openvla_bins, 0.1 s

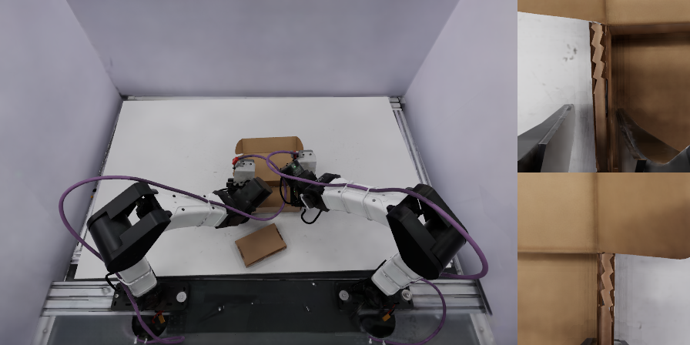R 130 80 908, 2 -6 100, 100 -3 -2, 6. L -54 82 915, -2 -29 96, 100 1 3, 24. Camera 862, 0 -51 -86

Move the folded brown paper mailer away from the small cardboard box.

128 127 127 128 128 128 0 127 127 117 128 127 128 69
